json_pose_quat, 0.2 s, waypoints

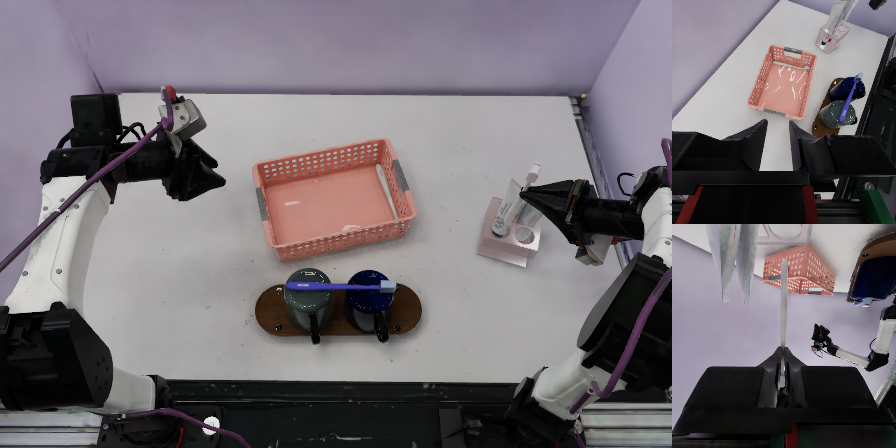R 323 -313 226, 47 72 -52, -87 48 -12, 6. L 351 204 265, 43 -80 -41, -88 -47 0, 34. Camera -167 0 952, 52 1 -86, 0 -100 -1
{"right": {"position": [0.323, -0.313, 0.226], "rotation": [0.447, -0.468, 0.735, 0.202], "gripper": 0.006}, "left": {"position": [0.351, 0.204, 0.265], "rotation": [0.276, 0.722, -0.432, 0.466], "gripper": 0.034}}

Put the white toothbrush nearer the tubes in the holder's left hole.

{"right": {"position": [0.320, -0.312, 0.218], "rotation": [0.449, -0.475, 0.730, 0.198], "gripper": 0.000}, "left": {"position": [0.351, 0.203, 0.265], "rotation": [0.276, 0.722, -0.432, 0.465]}}
